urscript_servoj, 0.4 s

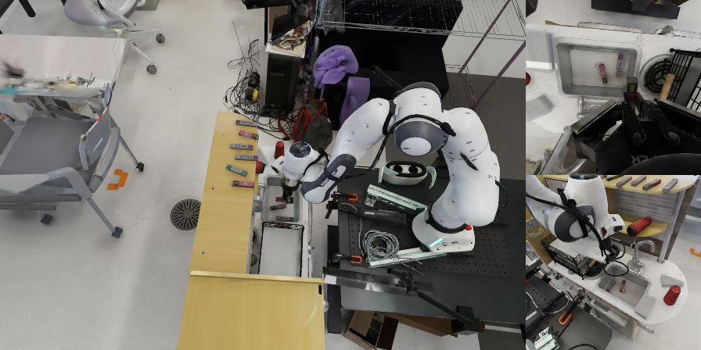R joints -14 35 4 -125 -1 164 -17, 563 -85 157, 8 3 -100, -15 99 2, 17. Camera 572 594 1469, 6 -51 -86, -99 -12 0
servoj([-0.2411, 0.6145, 0.0703, -2.1745, -0.0250, 2.8679, -0.3011])
rq_move(207)

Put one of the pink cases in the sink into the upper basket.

servoj([-0.0754, 0.4019, 0.1206, -2.2710, 0.0203, 2.7034, -0.0711])
rq_move(255)
